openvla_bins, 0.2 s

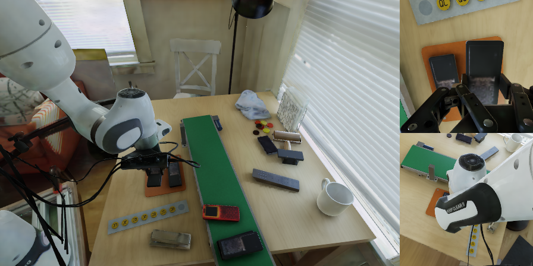R -168 148 735, 3 74 68, -100 6 -3, 50. Camera 679, -2 -74 -68

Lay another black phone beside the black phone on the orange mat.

122 131 142 128 119 118 88
